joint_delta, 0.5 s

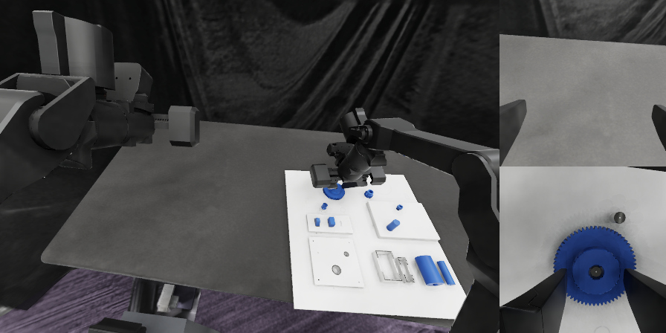R joints 10 118 89 -51 0 1, 421 -176 41, 17 3 -99, 16 -99 0, 38. L joints -2 69 74 -43 0 -1, 352 241 290, 79 -2 -62, -1 -100 2, 86. Camera 43 40 553, 64 7 -77, 10 -99 0

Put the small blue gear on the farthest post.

R492493518475499496492
